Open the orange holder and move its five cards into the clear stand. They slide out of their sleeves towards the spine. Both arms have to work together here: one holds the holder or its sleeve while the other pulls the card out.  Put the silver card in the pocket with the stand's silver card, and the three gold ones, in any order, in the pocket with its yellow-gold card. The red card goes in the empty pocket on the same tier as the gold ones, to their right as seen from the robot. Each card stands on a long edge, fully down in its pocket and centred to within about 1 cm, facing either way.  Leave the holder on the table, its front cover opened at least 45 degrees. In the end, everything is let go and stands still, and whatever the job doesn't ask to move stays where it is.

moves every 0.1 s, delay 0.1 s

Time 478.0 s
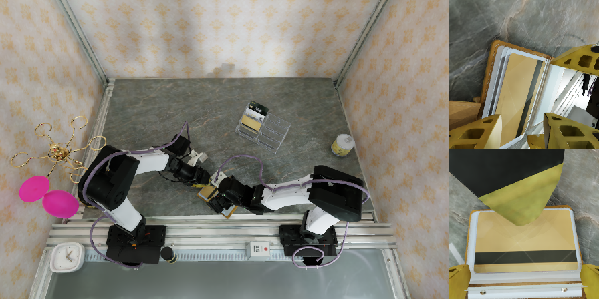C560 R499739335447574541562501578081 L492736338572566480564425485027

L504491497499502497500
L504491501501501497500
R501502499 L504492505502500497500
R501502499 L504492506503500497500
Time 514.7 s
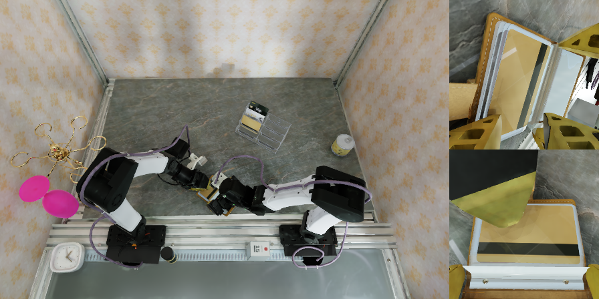C560 R500739333447575539561501580090 L491737335572566479564425482027

R502501500 L493512495497500505500
R502501500 L493512495498500505500
L493512495498499505500
L493512495498500506500
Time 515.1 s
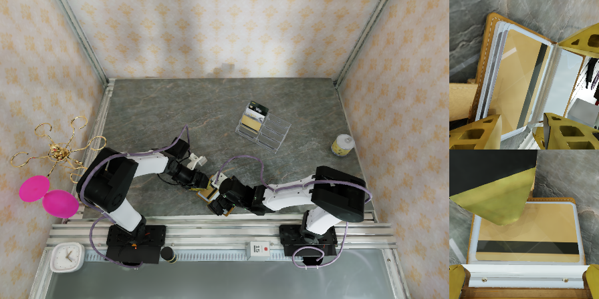C560 R500739333447575539561501580090 L491737335572566479564425483027

L492512495498499506500
R500501501500501500500 L492512496498499506500
R499502501 L492512496498499506500
R498502502500502500500 L492512496498499506500
R497502503 L492512496498499506500
R496503503500503501500 L492512496498499506500
R496503504500503501500 L492512496498499506500
R496504503 L492512496498499506500
R497504504500503501500 L492512496498499506500
R497504503 L492512496498499506500
R497504504500503501500 L492512496498499506500
R497504503 L492512496498499506500
R497502503 L492512496498499506500
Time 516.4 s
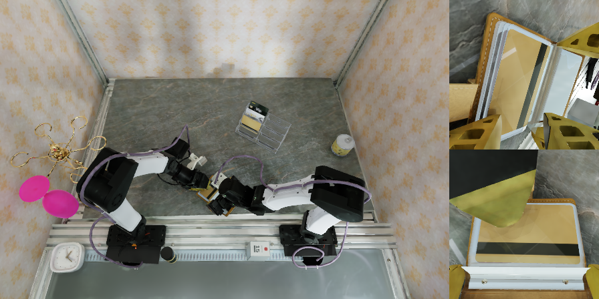C560 R500740334448576540561501579090 L491737335572566479564425483027

R496499503 L492512496498499506500
R497499502 L492512496498499506500
R497499502 L492512496498499506500
R498499502 L492512496498499506500
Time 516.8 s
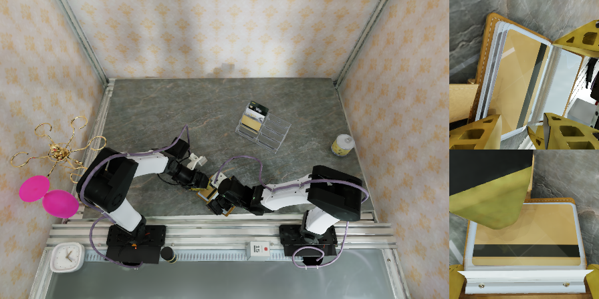C560 R499740334448575540562501578090 L491737335572566479564425483027

R498499502 L492512496498499506500
R498499501 L492512496498499506500
R498499501 L492512496498499506500
R498498501 L492512496498499506500
R498498501 L492512496498499506500
R498498501 L492512496498499506500
R498499501 L492512496498499506500
R498499502 L492512496498499506500
R497499502 L492512496498499506500
R497499502 L492512496497499506500
R497500502501501500500 L492512496498499506500
R497500502 L493511496498499505500
R497500503 L493511496498499505500
R497500503 L493511496497499505500
R497500503 L493511495497499505500
R497500502 L493511495497499505500
R497500503 L493511495497499505500
R497500503 L493511495497499505500
R497500503 L493511495497499505500
R497500502 L493511495497499505500
R497500502 L493511495497499505500
R497500502 L493511495497499505500
R497500503 L493511495497499505500
R497499503 L493511495497499505500
R497500503500501501490 L493511495497499505500
R497500503500501501490 L493511495497499505500
R498500502500501501494 L493511495497499505500
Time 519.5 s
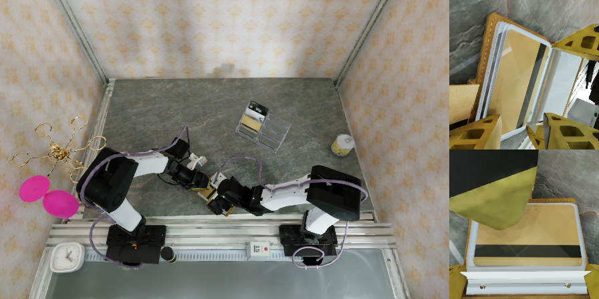C560 R499740334448575541562500578086 L491737336572566479564425483027

R498499502 L493511495497499505500
R498499501 L493511495497499505500
R498499501 L493511495497499505500
R498499501500501501506 L493511495497499505500
R498499501 L493511495497499505500
R498499501 L493511495497499505500
R498499502 L493511495497499505500
R498499502 L493511495497499505500
R498499501 L493511495497499505500
R498499501 L493511495497499505500
R498499501 L493511495497499505500
R498499502 L493511495497499505500
R498499502 L493511495497499505500
R498499502 L493511495497499505500
R498499501 L493511495497499505500
R498499501 L493511495497499505500
R499498499500500501500 L493511495497499505500
R500497498 L493511495497500505500
R500497497 L493511495497499505500
R502497496500500500500 L493511495498499505500
R503496496 L493510495498500505500
R503496495 L493511495497499505500
R504496495 L493511495497499505500
R505495494 L493511496498499505500
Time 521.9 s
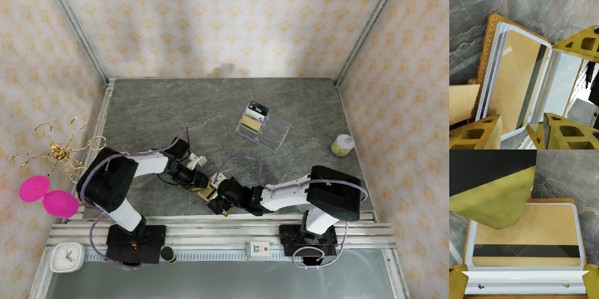C560 R499740334449575541563500578084 L491737336572566479564425483027

R506495494 L493511495498499505500
R506495494 L493511495497499505500
R506496494 L493511495497499505500
R506496494 L493511495498499505500
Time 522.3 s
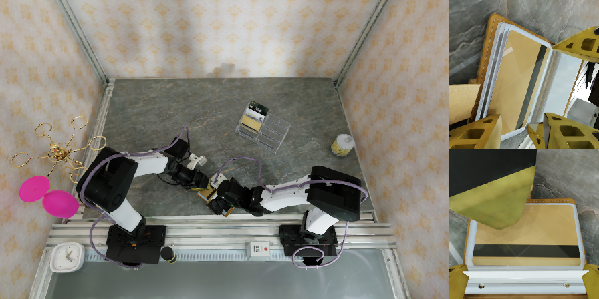C560 R499740334449575542563500578084 L491737336572566479564425483027

R506496494 L493511495498499505500
R506497495 L493511495498499505500
R505501495 L492511496498499506500
R508508496499498497514 L492511496498499506500
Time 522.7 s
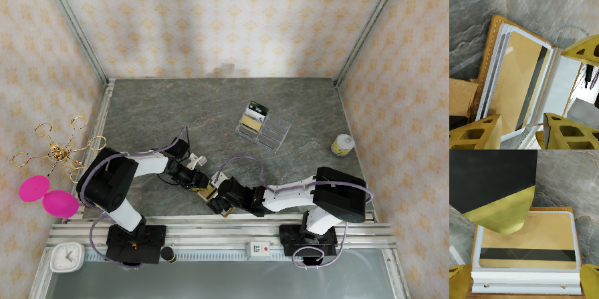C560 R499737333446573542564502577081 L491737335572566479564425483027

R508510496499498496500 L492511496498499506500
R506508497499498497495 L493511496498499505500
R502504498499498498488 L493511496498499505500
R501503499499499498493 L493511496498499505500
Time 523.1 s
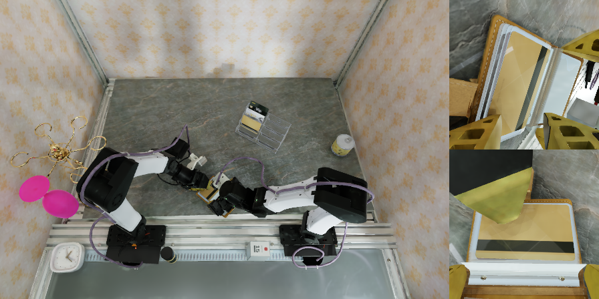C560 R500738333447574542564501577084 L491737335572566479564425483027

R501503499 L492511496498499506500
R501503499 L492511496498499506500
R500502499 L492511496498499506500
L493511496498499505500
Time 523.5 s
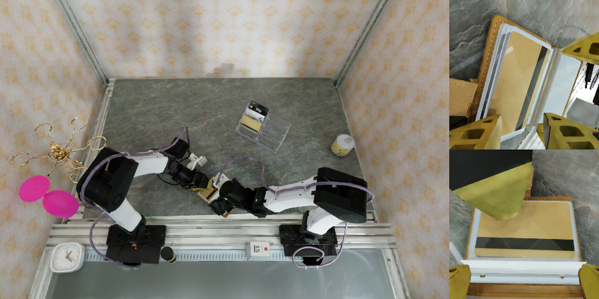C560 R501739333448575542563501577081 L491737335572566479564425483027

L493511496498499505500
L493511496498499505500
L492511496498499506500
L492511496498499506500
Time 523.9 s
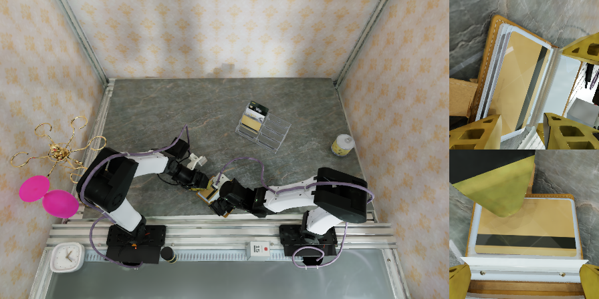C560 R501739332448575541563501578081 L491737335572566479564425483027

L492511496498499506500
L493511496498499505500
L493511496498499505500
R498499501 L494510496498499505500
R498498501 L495510494497500505500
R498498501 L496509494497500504500
R498498501 L497509493497500504500
L498508493497500503500
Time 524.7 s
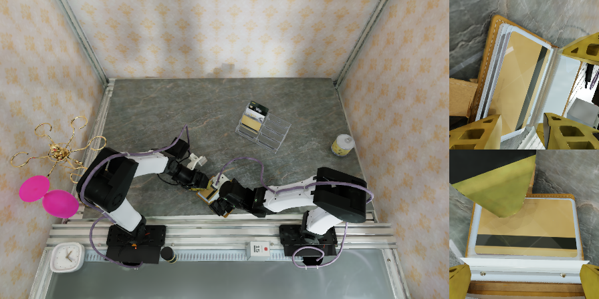C560 R501739332449575541563501578081 L491737335572566479563425483027

L499508492497500503500
L500508491497500503500
L501507491497500503500
L500507491498500503500
L499508491498501503500
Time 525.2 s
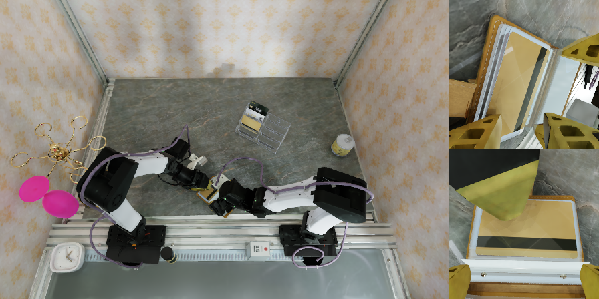C560 R501739332448575541563501578081 L492737335572566479563425483027

L498508491498501503500
L498508491498501503500
L498508491498501503500
L498508491498501503500
L498508491498501503500
L498508491498501503500
L498508491498501503500
L498508491498501503500
L498508491498501503500
L498508491498501503500
L498508491498501503500
R500497499500500501510 L499502498500500501500
R500493499500499501510 L499497504502499499500
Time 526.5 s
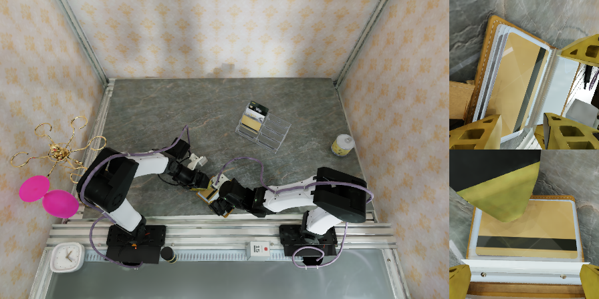C560 R501739332448575541563501578083 L492737335573565479563424483027

R500494499500499501506 L499497504
R500492499 L500493505504500499500
R499489498 L501489505505500498500
R499489498 L501489505505500497500
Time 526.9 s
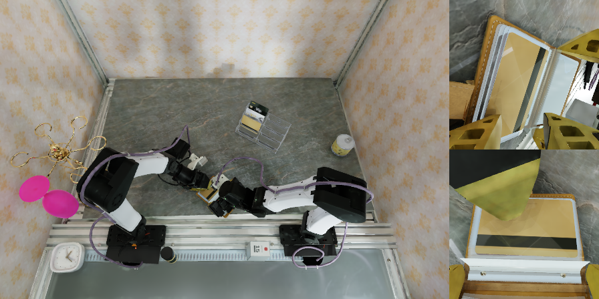C560 R501739332449576540563500578090 L492737335573565479563424483027

R499489497500500501500 L501488505505500497500
R501490497497501499500 L499488504504501495500
R502492496495502497500 L497489503502501494500
R502493496494502496500 L495489501499502493500
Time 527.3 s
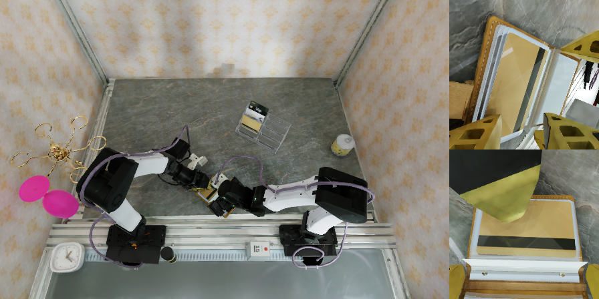C560 R501738332450577540563500578090 L492736336573565479563424483027

R504496496493502496500 L494490498496502492500
R505498496493502496500 L495490495494503492500
R506502496493502496500 L498490494494503493500
R505504497493503495500 L501489494496503494500
